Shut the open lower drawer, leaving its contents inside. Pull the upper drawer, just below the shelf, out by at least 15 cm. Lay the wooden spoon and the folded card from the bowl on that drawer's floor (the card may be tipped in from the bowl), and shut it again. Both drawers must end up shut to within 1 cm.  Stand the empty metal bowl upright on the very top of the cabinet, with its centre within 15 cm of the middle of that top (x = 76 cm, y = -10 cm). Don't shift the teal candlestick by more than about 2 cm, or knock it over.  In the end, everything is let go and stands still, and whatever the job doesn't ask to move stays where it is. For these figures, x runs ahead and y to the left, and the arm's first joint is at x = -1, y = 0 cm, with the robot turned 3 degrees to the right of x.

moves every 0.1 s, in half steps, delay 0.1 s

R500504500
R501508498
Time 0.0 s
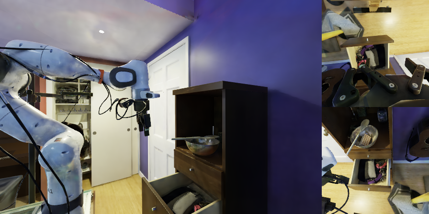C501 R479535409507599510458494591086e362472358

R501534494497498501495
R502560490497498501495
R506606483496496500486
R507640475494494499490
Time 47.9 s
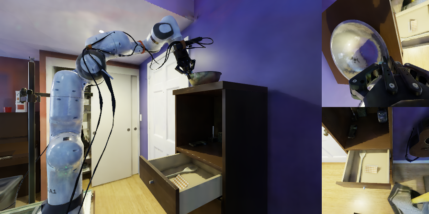C501 R542458438539592508410540481010e425460389

R499506502501502503525
R499506502501502503524
R500496500502502501515
R501488498503502499506
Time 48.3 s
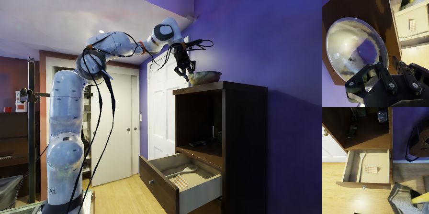C501 R542461439537593508410538480032e425460389

R502486496
R502486496
R502488496
R502492496
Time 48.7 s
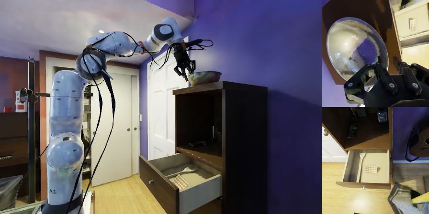C501 R542460439537592508410538481035e425460389

R503496497
R503500497
R505502498
R496486498499500497500
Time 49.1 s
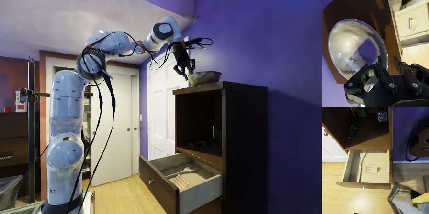C501 R541459439538592509410539482035e425460389

R488468497501500494500
R459438484502502490500
R430414471504506486500
R394446439506516492500
R366488412506524496500
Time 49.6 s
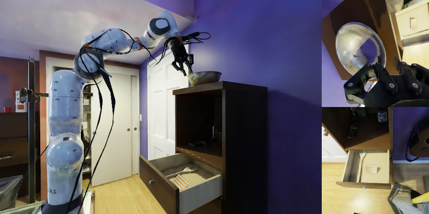C501 R537451436541590510411543485035e422460387

R357550399506534505500
R355598393508540512500
R369644406507546514500
R388672417506550516500
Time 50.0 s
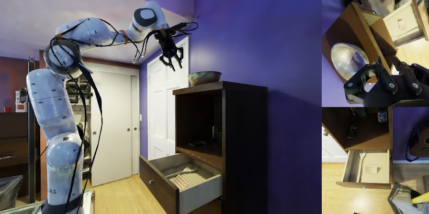C501 R520451423539592508408539503035e405457375

R406688427504552515500
R418696435504554515500
R424696435505554513500
R424692435505556513500
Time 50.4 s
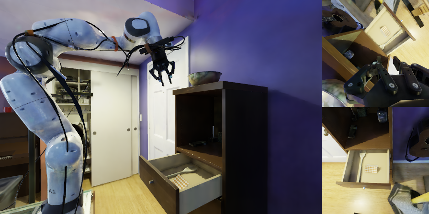C501 R506475413528596503408526530035e389460365

R424690435506556511500
R422686439506556511500
R421686442508556512500
R420686444508556512500
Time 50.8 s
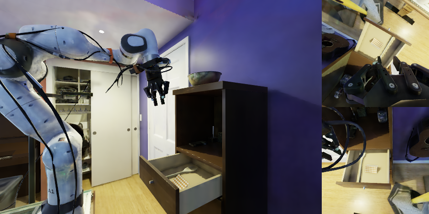C501 R496500403517598498419515557035e377464361

R422686445508556512500
R423684446510554513500
R434688453508548510500
R444692459507542508500
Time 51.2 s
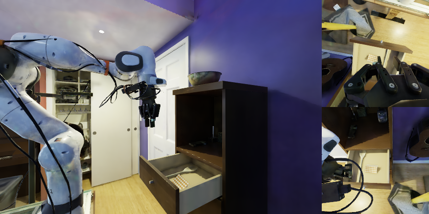C501 R486525394506600498438505578035e368468360

R462698477505528502500
R476704489503518499500
R487692499502508496500
R493682501
